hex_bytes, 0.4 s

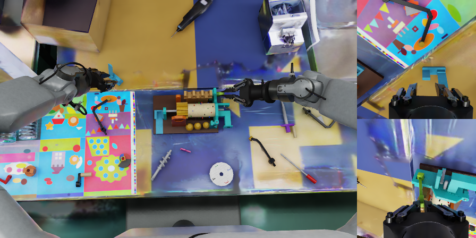R 152 1012 368, -71 67 21, 1 32 -95, 9. L -240 1039 433, 33 86 39, -76 0 64, 40. Camera 1135, 0 96 26, 100 0 0

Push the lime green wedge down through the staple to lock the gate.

80E79280C6D180592AFFF8008008008008008008DC
